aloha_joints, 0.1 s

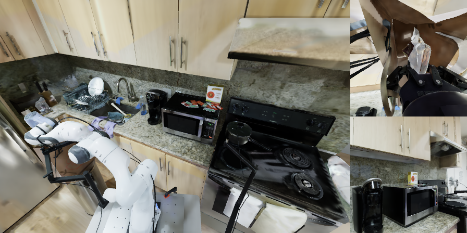R joints 66 57 7 -44 -20 111 93, 347 763 114, 25 8 -96, 28 95 15, 50. Camera -406 -220 956, 82 7 -57, 8 -100 0
[1.143, 0.998, 0.128, -0.775, -0.344, 1.936, 1.622, 0.57]

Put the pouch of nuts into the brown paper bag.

[1.143, 0.998, 0.128, -0.775, -0.345, 1.936, 1.624, 0.71]
